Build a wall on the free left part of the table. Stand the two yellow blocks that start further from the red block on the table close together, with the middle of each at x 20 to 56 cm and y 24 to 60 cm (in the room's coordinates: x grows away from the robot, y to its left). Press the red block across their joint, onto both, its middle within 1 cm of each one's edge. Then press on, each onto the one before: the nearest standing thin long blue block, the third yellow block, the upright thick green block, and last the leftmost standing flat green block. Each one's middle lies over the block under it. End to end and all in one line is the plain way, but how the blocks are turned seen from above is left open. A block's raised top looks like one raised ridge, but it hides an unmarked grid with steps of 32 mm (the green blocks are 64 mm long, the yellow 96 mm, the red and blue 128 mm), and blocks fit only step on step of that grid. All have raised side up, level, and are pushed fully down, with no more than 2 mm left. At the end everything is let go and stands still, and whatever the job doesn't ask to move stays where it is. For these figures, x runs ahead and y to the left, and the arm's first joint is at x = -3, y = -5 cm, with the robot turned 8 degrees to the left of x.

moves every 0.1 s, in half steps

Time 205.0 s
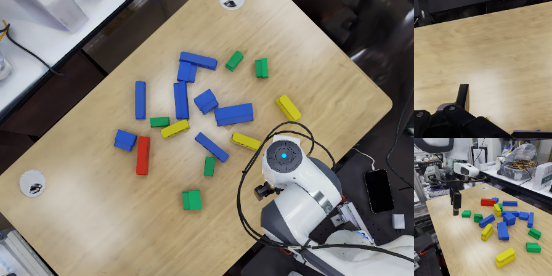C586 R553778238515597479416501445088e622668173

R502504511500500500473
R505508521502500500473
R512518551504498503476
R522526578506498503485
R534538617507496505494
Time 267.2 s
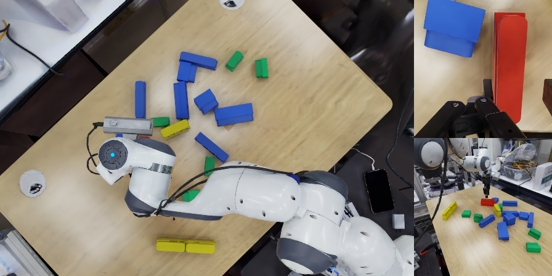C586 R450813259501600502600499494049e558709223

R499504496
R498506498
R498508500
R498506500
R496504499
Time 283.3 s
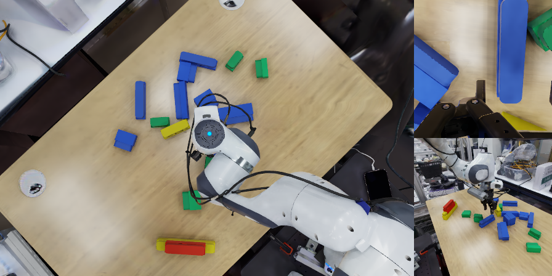C586 R503813271500600500436500423060e581681210

hold
R501496496
R503496496
R503496496
R505496497
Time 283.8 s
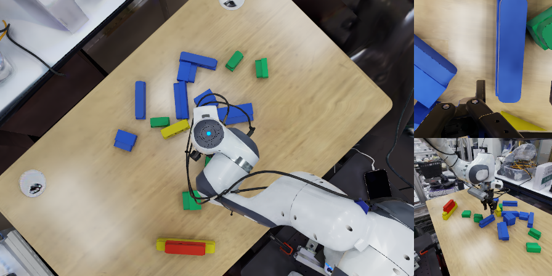C586 R503813271499600500436500423060e581681211

R504496499
R504496499
R504496499
R505496497
R505496497
R503496496
R505498497
R505498497
R505500497
R505500497
R505500497
hold
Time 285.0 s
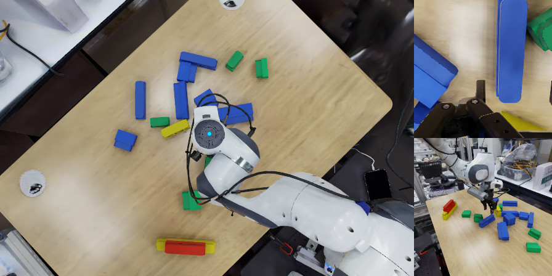C586 R503813270500600500436500423060e581681210

hold
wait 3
R500510500
R500518500
R498540498500498498500
R498560500
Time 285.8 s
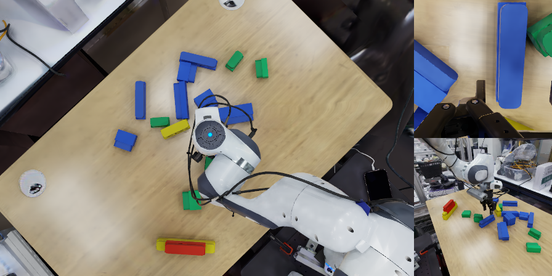C586 R505814269501600499436500423060e581681211

R493576503
R491590507
R488588510
R490584513
R490570513
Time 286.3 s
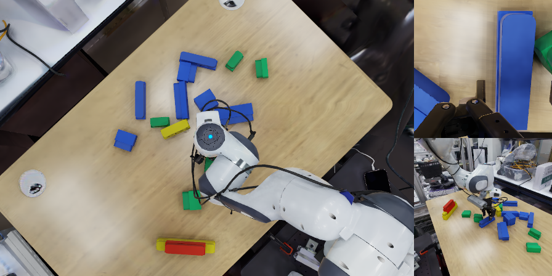C586 R505827268501600498436499423060e577685214

R488558514
R488544514
R488534514506498501500
R486526514506498501500
R485520516506498501500
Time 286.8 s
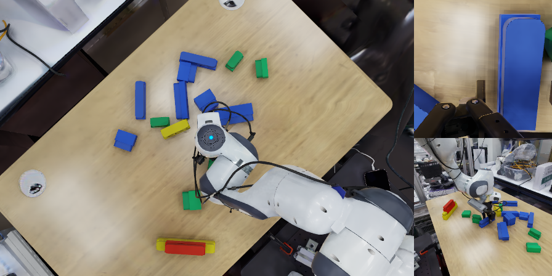C586 R506832267501600497436499423060e575688216

R485516516
R485516516
R485516516
R485516516
R488516514
R490512511
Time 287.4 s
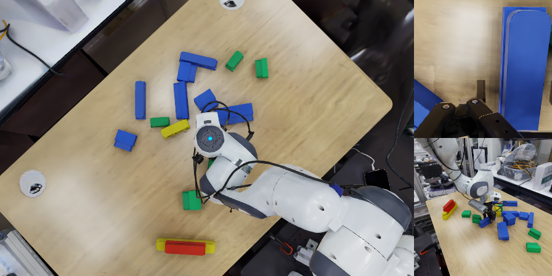C586 R505833269501600500437500422060e574689217

R493508507
R495502503
hold
R500496498
R502496498
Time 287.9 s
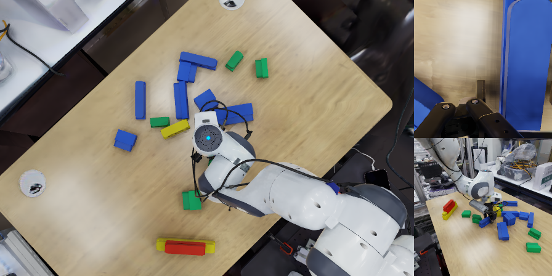C586 R504834270501600500437500422060e573690218

R505496497
R505496497
R505496497
R505496497
R505496497
R505496497
R505496497
R505496497
R505496497
R505496497
R505498497
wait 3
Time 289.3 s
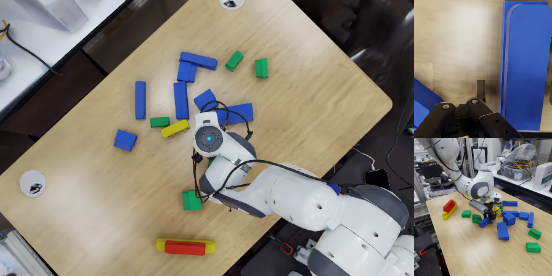C586 R504834269501600500437501422060e573689217

hold
hold
R498500502500500500460
R498500502500500500460
R498500502500500500460
R498500502500500500460
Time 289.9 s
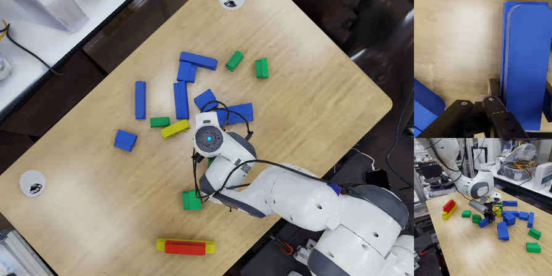C586 R504834269501600500437501422035e573689217

R498500502500500500463
R498500502500500500470
R498500502500500500470
R498500502500500500470
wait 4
R498490502
R500478500
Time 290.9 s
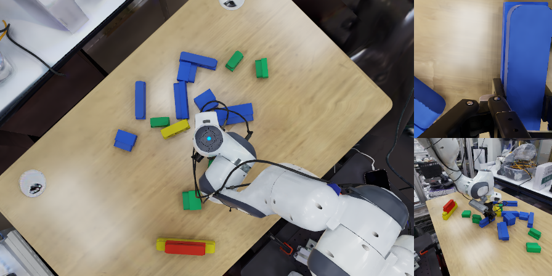C586 R504833270500600500437501422031e574689217

R500448500
R502422498
R502382488498498500490
R501354480
R492352438496488499490
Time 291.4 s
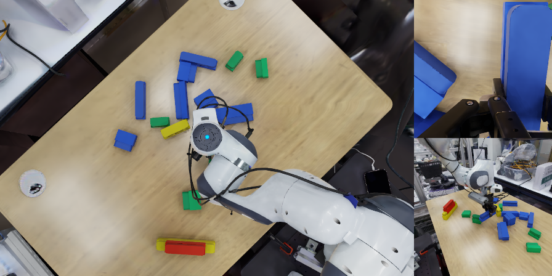C586 R503817271501600502437502422031e579683211

R483362400496478501490
R474400356494466501490
R472436330494458501490
R474462318494452499490
R476474318494450499490
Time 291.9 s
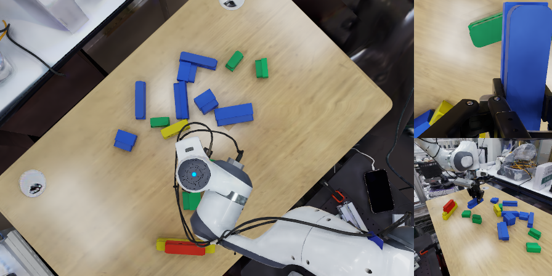C586 R495800246500600502454502411031e587675198

R475476322496450499490
R475474328496448499490
R474476330496450499490
R472478332496452499490
R473486338496460499490
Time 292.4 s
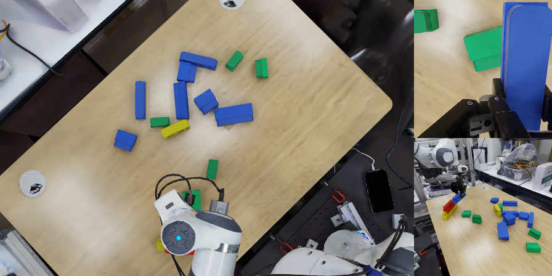C586 R487796214500600502482502402031e589672189

R474494344494464499490
R479514365494476499490
R480530381496486499490
R485552413496494497490
R488572437
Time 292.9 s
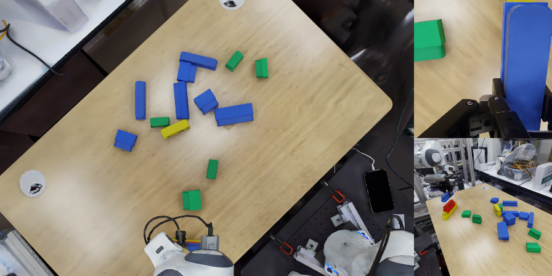C586 R484797190501600501495501400031e587673186

R487580466
R488580484
R489566492
R491550494
R490530496
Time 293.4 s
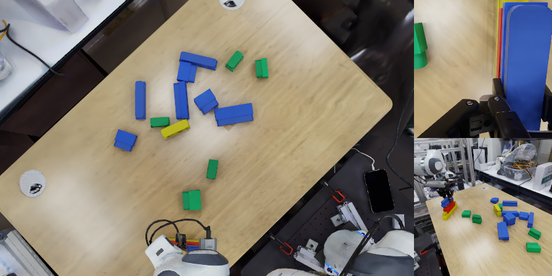C586 R483808187502600500495500400031e580676188

R490518498
R492512499
R492510499
R492510499
R492510499
R494510499
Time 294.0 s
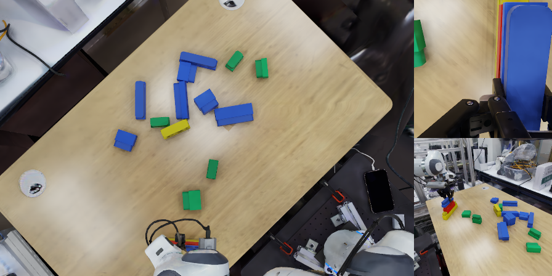C586 R482809187501600500495500400031e580676189

R498508500
R500506500
hold
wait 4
R498502502500502502490
R496506501
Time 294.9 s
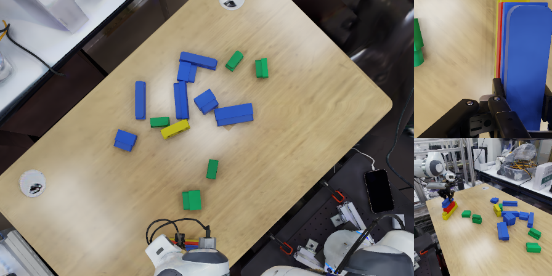C586 R482810187500600500495500400031e579677189

R498510502
R498514500500502502490
R496518499
R494520499
R492522499
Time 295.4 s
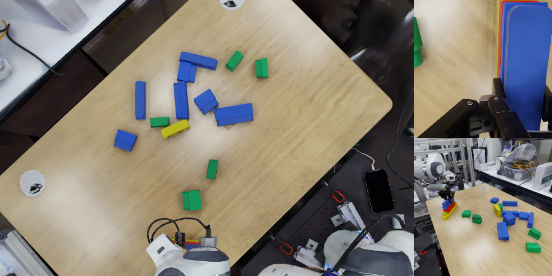C586 R482812187499600500494500400031e578677190

R490524498
R492524499
R494526497498500498490
R496532497
R499536496
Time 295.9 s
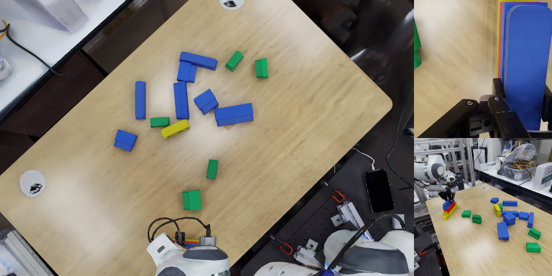C586 R481814187499600500494500400031e577678190

R501538496497500495490
R503540496497500495490
R505548497495500493490
R507554495495500493490
R509560495495500493490
R500500500500500500490
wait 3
R500500500500500500525
R500500500500500500525
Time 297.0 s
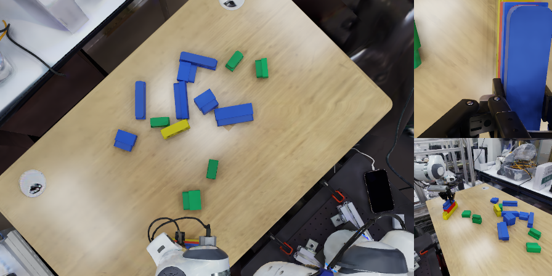C586 R481815188499600500494500400035e576678191

R500500500500500500525
R500500498500500500517
R501500496500500500508
R501500494
hold
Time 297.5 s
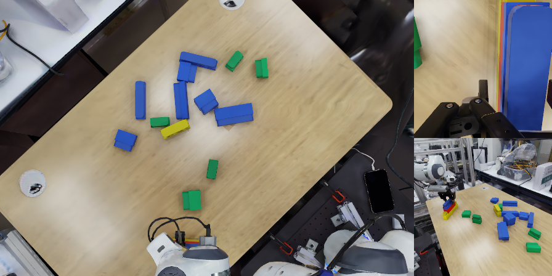C586 R481815187499600500494500400056e577678190

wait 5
R500488500
R500476500
R499444504
R501414508
R504390541498496498500
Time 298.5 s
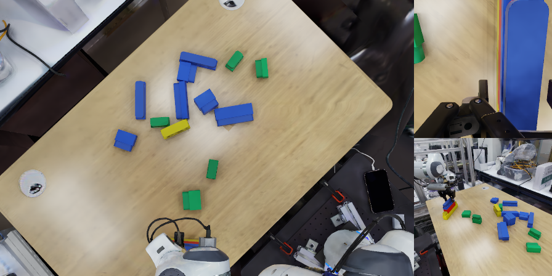C586 R480810188497600501492500400056e579677189

R507376574499490496500
R508404619499484496504
R507438651499478496500
R506476667497472493500
R503500671495468493500
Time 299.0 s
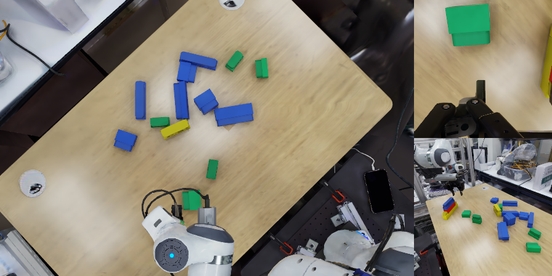C586 R481796212496600503501503400060e586674191

R498514668493466493500
R490520664493464493500
R486526664493462493500
R482526665493460493500
R481528669493462493500
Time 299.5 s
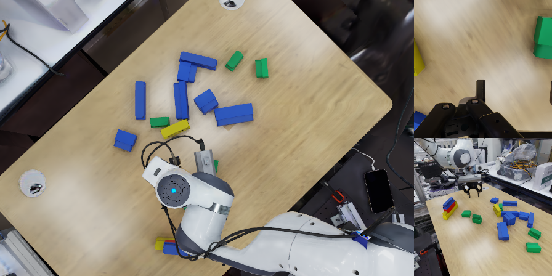C586 R482799244497600502519503402060e581678201

R481528673495462493500
R481528669495466493500
R480528663497468493500
R482536641495474493500
R483542623495478495500
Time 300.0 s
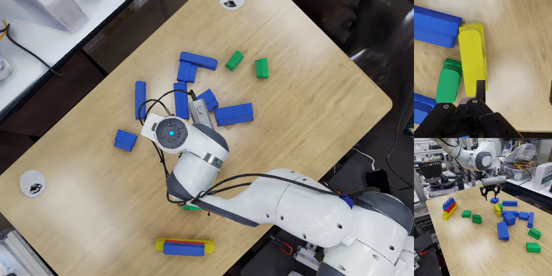C586 R481803274498600502534502406060e575687215

R484552589495484495500
R486558565497488495500
R488552537497490495500
R489542520497492495500
R490524515498492498500
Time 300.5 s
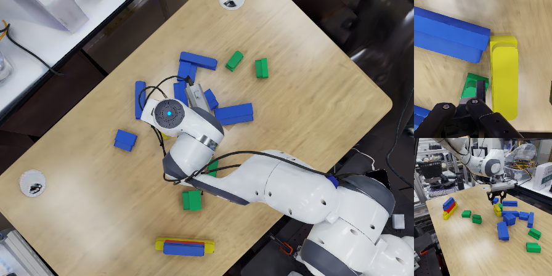C586 R480812282499600500537501407060e570694222

R490512513498492498500
R492504511498492500500
R492500511498492500500
R493502509498492498500
R494502509498494498500
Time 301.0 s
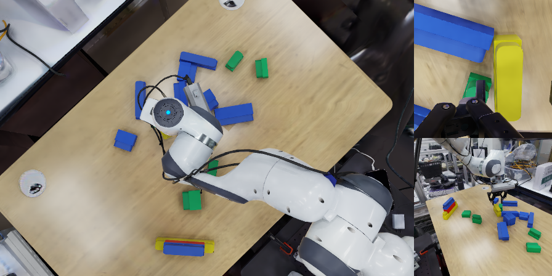C586 R479813283499600501538501408060e570695223

R497504506
R499504504
hold
hold
hold
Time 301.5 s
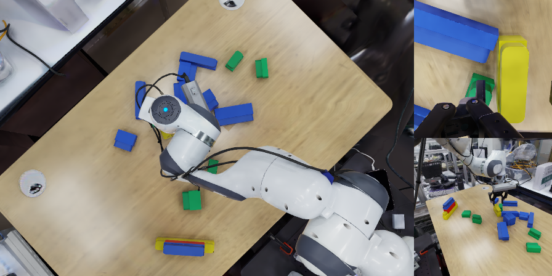C586 R479813284501600500540500408060e569697224

R501498496
R501498496
hold
hold
hold
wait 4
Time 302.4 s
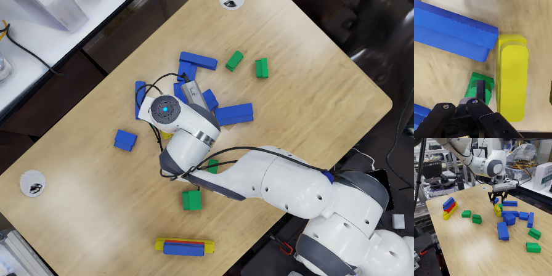C586 R478813284501600500540499408060e569697224

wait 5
R502508500
R502516500
R502536502502498502500
R499554504
R495566505
R493570507501498504500
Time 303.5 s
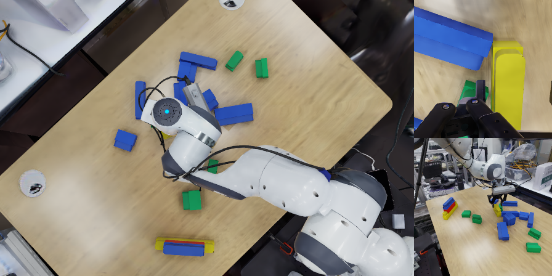C586 R480819283502600499541498409060e568698225

R491562509
R490552511
R490538513503498505500
R490528513503498505500
R490518513503500505500
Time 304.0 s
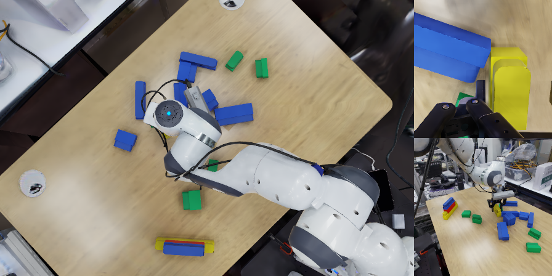C586 R481827282502600498541497409060e567702227

R490512515503500505500
R488508514505500505500
R488508514505500505500
R488508514505500505500
R490508513
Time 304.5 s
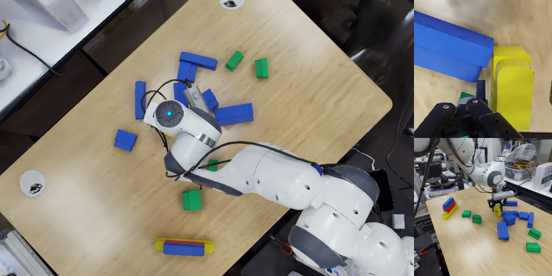C586 R480827282501600499541498409060e567702227

R492508511
R495506507
R496504501
hold
hold
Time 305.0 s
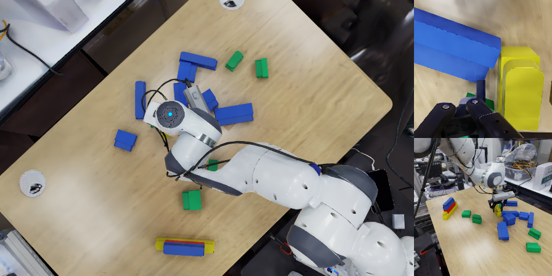C586 R479828284500600500541500409060e566703227

hold
hold
R502498502
hold
hold
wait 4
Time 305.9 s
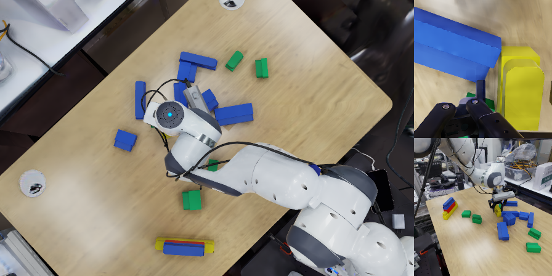C586 R479828284500600500542501409060e566703227

R500498500498500500460
R500498500498500500460
R500498498498500500460
R502500498498500500460
R502500498498500500463
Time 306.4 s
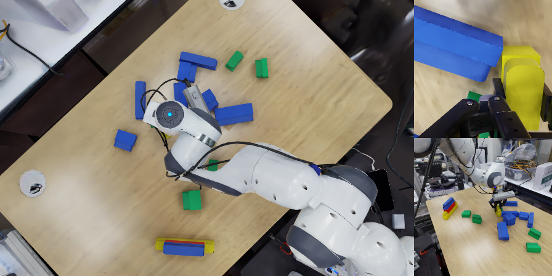C586 R479828284500600501541501409031e566703227

R502500498498500500470
R503500496498500500470
R501500496498500500470
R501500496
R501500494
R501500496
R501500496
R501488496
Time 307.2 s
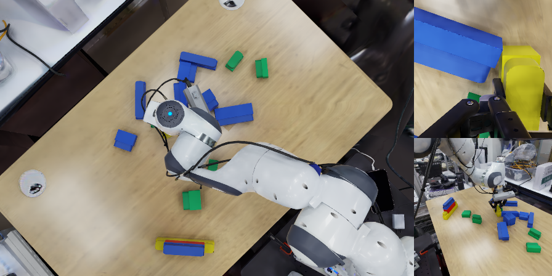C586 R479828284500600500541500409031e566703227

R501476494
R503442492
R506412489
R511374467500502500490
R517348446500504500490
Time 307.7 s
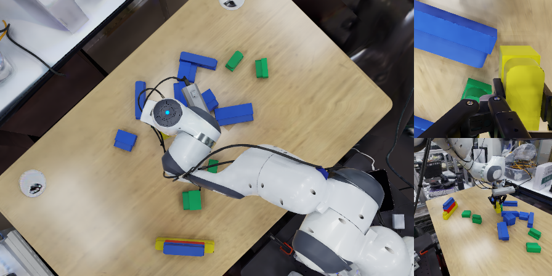C586 R478817282500600499541499409031e569698224

R524358400500512500490
R534376364502518500490
R543408333502526498490
R547430317502532498490
R550442311502536498490
